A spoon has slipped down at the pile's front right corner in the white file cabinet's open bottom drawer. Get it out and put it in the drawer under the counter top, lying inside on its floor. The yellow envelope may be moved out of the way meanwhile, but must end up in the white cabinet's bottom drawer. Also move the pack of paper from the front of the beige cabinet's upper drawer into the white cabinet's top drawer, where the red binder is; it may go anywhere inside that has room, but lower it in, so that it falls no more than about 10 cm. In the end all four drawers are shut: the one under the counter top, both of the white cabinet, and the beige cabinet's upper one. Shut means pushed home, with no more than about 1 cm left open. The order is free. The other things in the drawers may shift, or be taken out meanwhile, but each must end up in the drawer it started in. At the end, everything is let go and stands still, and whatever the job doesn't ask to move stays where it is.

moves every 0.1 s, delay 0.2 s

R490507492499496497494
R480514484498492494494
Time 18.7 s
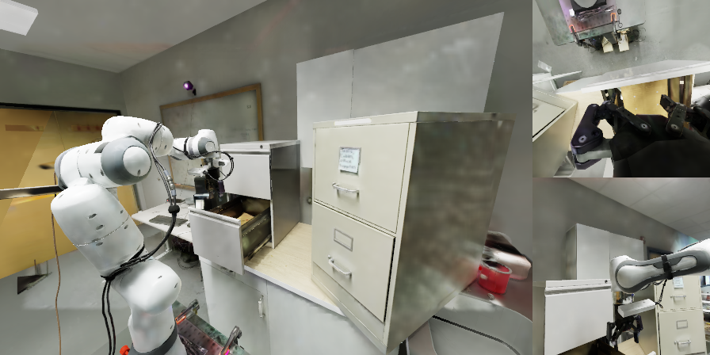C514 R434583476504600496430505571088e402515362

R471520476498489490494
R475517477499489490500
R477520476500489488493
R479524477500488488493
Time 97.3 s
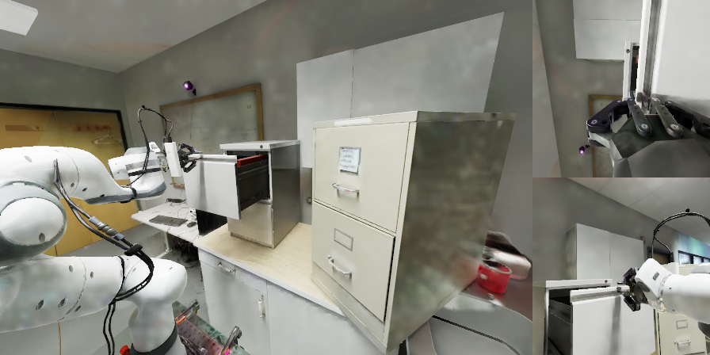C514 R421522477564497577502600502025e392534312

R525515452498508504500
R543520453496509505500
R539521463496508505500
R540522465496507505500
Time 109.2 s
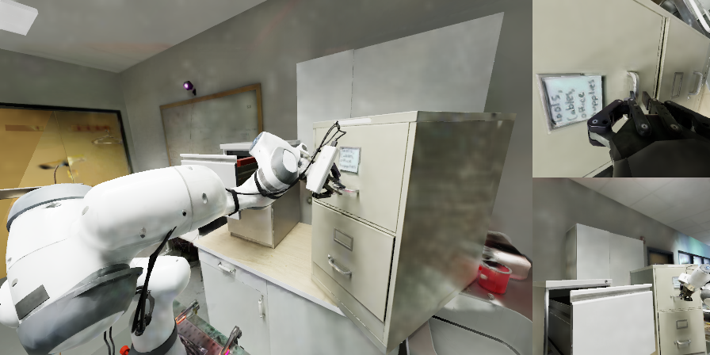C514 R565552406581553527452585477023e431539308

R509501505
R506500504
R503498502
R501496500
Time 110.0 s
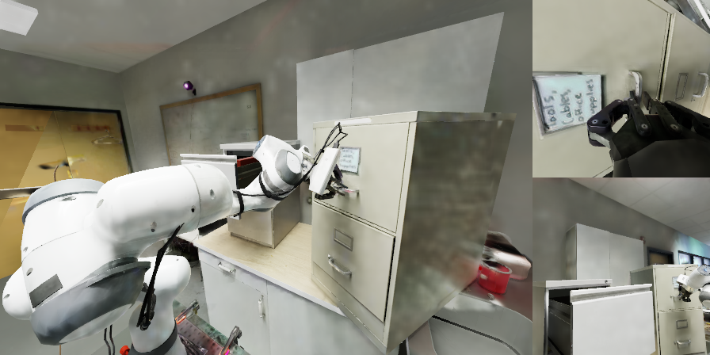C514 R568553408582551527454586477023e433538310

hold
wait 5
R499500499500500500477
R499501499500500501477
R499501499500500501479
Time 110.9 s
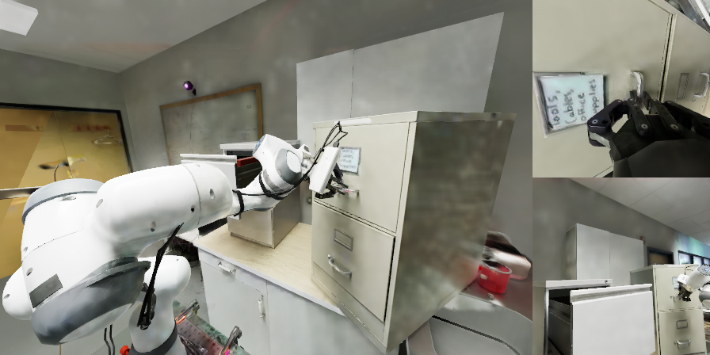C514 R568552408582551527454586477021e433538310

R499501499500500501488
R499501499500500501488
R499501499500500501488
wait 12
R492501495
R485501492
R477501487
R468501483
R458501478499500502490
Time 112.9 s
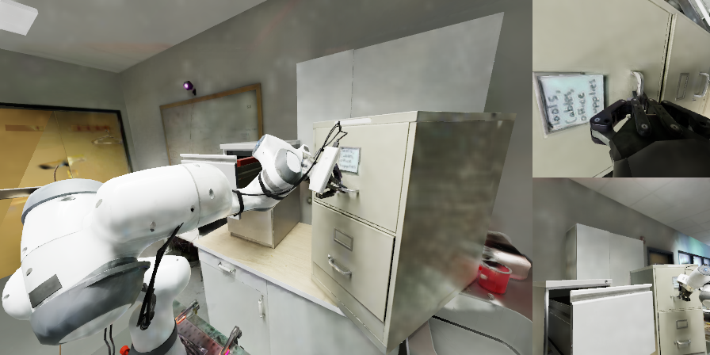C514 R567552407582551527454586477012e431538309

R450501474
R452501475499500503490
R450501474498499503490
R448502473498499503490
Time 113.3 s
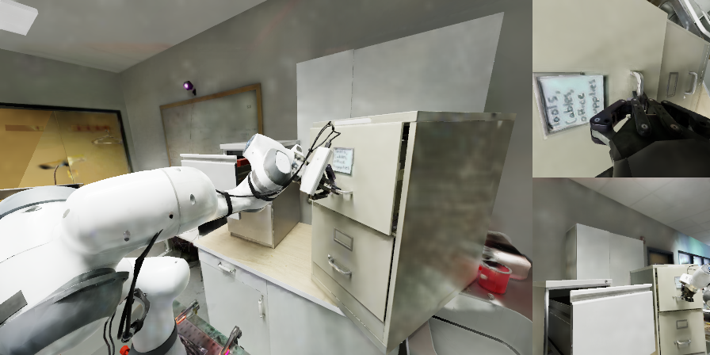C514 R560552404581552526453585477012e426540305

R454502475498499502490
R451502474498499502490
R449502473498499502490
R454502475498499502490
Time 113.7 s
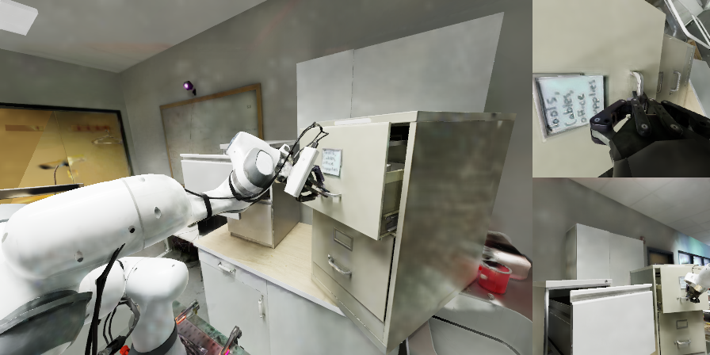C514 R548552398580554525451584477012e417544300

R451502474498499503490
R449502473498499503490
R454502475498499502490
R451502473498499502490
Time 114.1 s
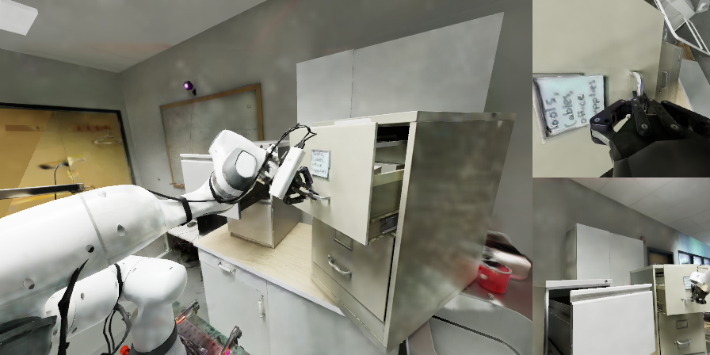C514 R538552393579556525449582476012e408550295

R449502472498499502490
R454502474498499502490
R452502473498499502490
R453502474
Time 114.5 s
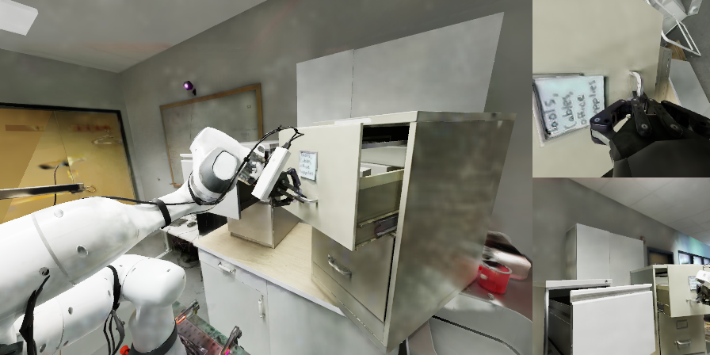C514 R527552388577559524446581475012e400557291

R455502475498499502490
R465502480e466526498
R469502481e467521500
R473502483
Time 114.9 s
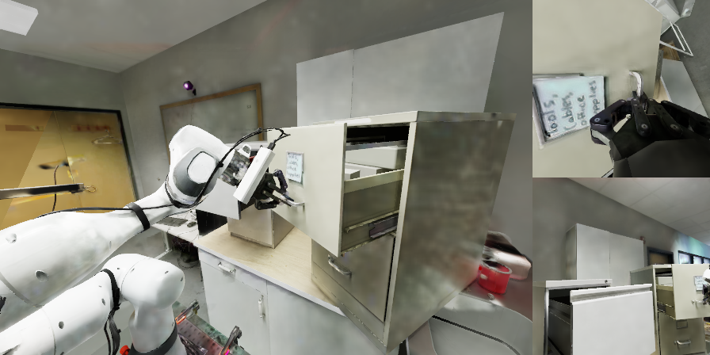C514 R516552383576561524445579474012e392564289

R476502485
R478502485498500501490
R480502486e475511505
R481502487e474509506
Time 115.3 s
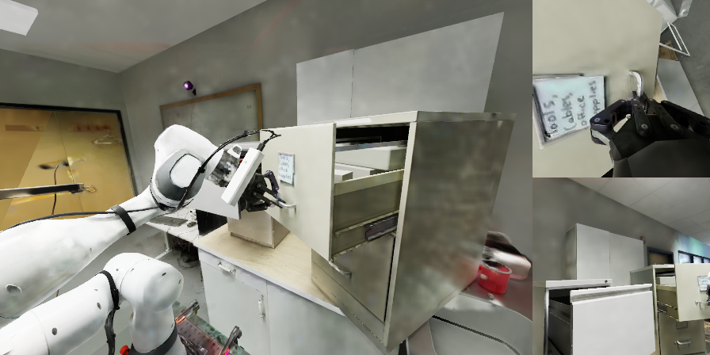C514 R510552380575561525445579474012e385569289

R482502487
R483502488
R484502488
R486502489e479506506
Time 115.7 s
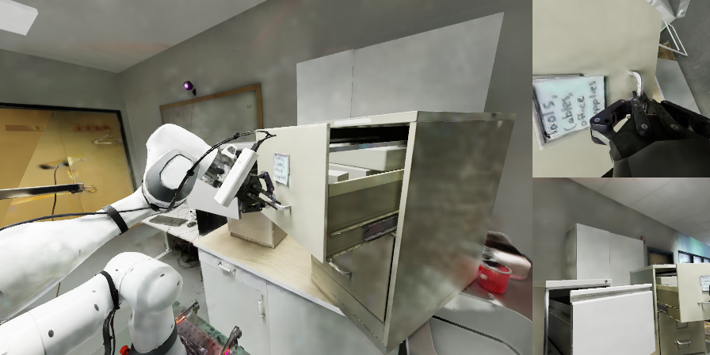C514 R507552378575562525444578473012e382570289

R489502491e482505506
R491502491
R493502492
R494502493
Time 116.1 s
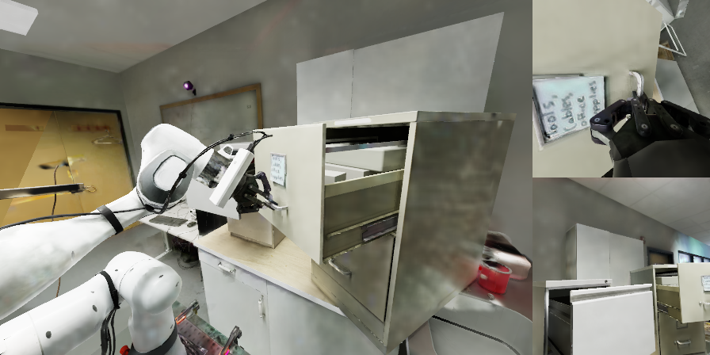C514 R505552377575562525444578473012e379571290

R495502493
R495502493
R495502493
R497501497499500500516
R500500500500500500516
R491494497500500500516
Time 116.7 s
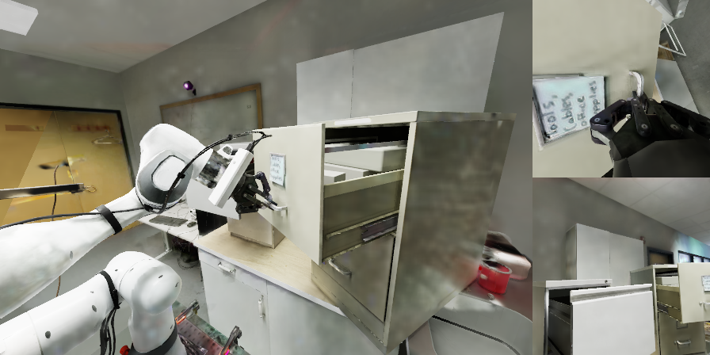C514 R504552377575562525444578473012e378571290

R482488494500500500508e480503508
R475482491e477504509
R473478486
R477462485497500503500
